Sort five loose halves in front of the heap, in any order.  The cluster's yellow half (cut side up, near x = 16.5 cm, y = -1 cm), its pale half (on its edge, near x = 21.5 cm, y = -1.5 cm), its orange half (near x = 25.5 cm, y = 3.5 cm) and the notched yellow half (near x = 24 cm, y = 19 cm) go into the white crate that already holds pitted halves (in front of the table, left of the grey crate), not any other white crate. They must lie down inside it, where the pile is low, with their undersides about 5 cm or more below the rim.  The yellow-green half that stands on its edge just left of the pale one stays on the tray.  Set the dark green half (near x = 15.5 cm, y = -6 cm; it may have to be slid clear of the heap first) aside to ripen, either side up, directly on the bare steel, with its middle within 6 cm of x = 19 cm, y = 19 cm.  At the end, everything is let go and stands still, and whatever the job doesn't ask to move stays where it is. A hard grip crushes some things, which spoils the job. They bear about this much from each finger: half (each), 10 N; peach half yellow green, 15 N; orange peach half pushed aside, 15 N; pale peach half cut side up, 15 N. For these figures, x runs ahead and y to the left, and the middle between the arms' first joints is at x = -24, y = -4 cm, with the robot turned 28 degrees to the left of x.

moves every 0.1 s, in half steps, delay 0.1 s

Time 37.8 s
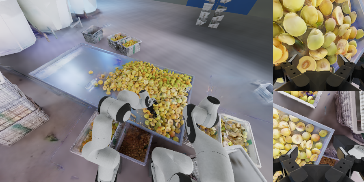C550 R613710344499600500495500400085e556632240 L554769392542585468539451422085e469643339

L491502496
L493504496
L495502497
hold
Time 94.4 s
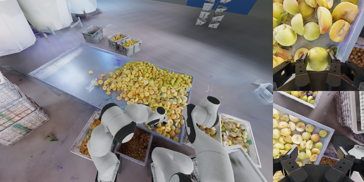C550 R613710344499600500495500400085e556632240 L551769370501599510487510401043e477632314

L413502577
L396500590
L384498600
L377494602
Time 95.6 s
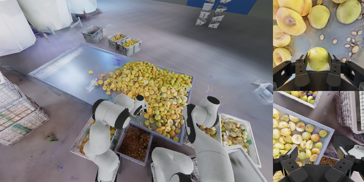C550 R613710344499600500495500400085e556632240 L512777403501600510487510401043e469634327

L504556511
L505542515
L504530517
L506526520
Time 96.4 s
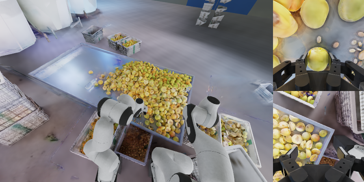C550 R613710344499600500495500400085e556632240 L512786402501600509487509401043e472639333

L504504517
L504506517
L503506513
L502506509
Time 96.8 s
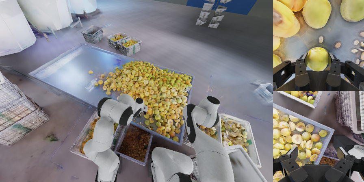C550 R613710344499600500495500400085e556632240 L512787404502599510487510401043e472640333

L503504503
hold
hold
hold
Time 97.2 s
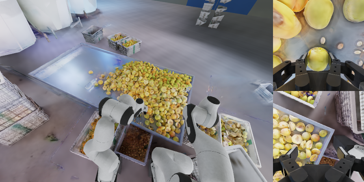C550 R613710344499600500495500400085e556632240 L513787404502599511486511402043e473640334

L496498499
L496498499
L496498499
hold
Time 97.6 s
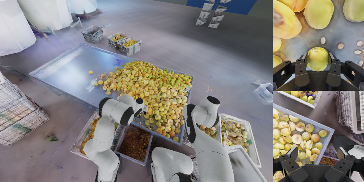C550 R613710344499600500495500400085e556632240 L512787404501599511486511402043e473640334

hold
hold
hold
L498498498500500500513
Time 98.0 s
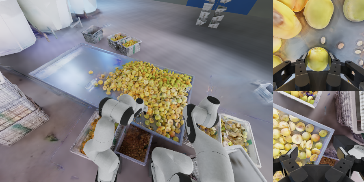C550 R613710344499600500495500400085e556632240 L512787404501599511486511402043e473640334

L498498498500500500513
L498498498500498500513
hold
hold
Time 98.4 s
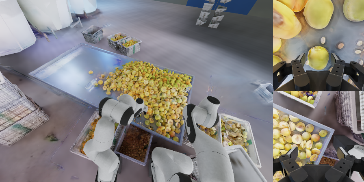C550 R613710344499600500495500400085e556632240 L512787404501599511486511402057e473640334

hold
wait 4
L495488493498500502500
L492478488495500503500
L492464488
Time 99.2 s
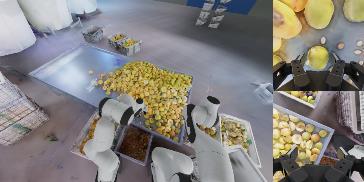C550 R613710344499600500495500400085e556632240 L512787404501599511486511402057e473640333

L494450490
L497432493498502500528
L497418493498502500528
L494398489496502499528
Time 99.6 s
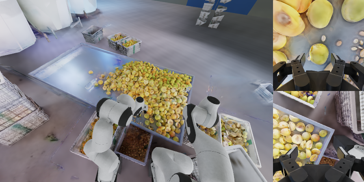C550 R613710344499600500495500400085e556632240 L512779405501599511487511401070e470636328

L489384483496502499515
L478370477
L468362470
L464374468497504497500
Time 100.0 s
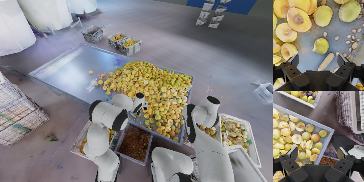C550 R613710344499600500495500400085e556632240 L510762405499599512488511401085e463629318

L465388466497506497500
L474416468497506495500
L483440474495506495500
L495468478495506495500
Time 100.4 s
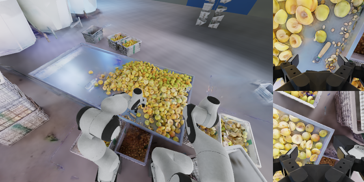C550 R613710344499600500495500400085e556632240 L504746403499599514488513402085e456624307

L501488484493506496500
L507500487493506496500
L509504488493506496500
L510504490493504496500
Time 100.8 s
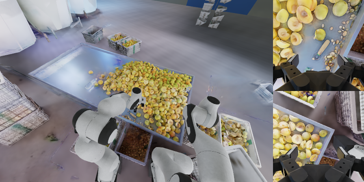C550 R613710344499600500495500400085e556632240 L503744402499599514488513402085e454623304

L510504490493504496500
L510502492495504497500
L507502497
hold
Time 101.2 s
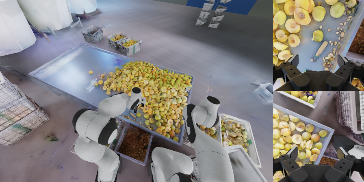C550 R613710344499600500495500400085e556632240 L504745400501599511487511401085e454623304

hold
hold
hold
hold
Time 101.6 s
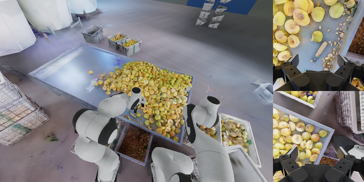C550 R613710344499600500495500400085e556632240 L504744400501599511486511402085e454623304

hold
hold
hold
hold
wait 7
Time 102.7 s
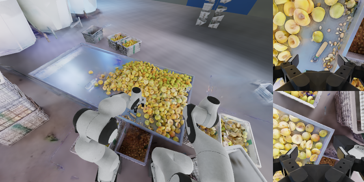C550 R613710344499600500495500400085e556632240 L504745401501599511486511402085e455623305

hold
hold
hold
hold
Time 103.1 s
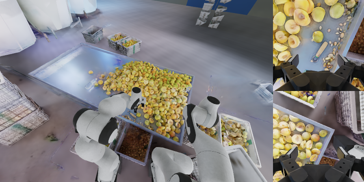C550 R613710344499600500495500400085e556632240 L504745401501599511486511402085e455623305

hold
hold
hold
hold
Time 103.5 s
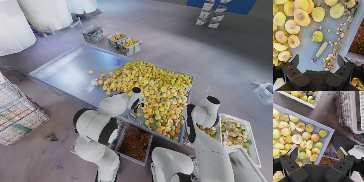C550 R613710344499600500495500400085e556632240 L504745401501599511486511402085e455623305

done
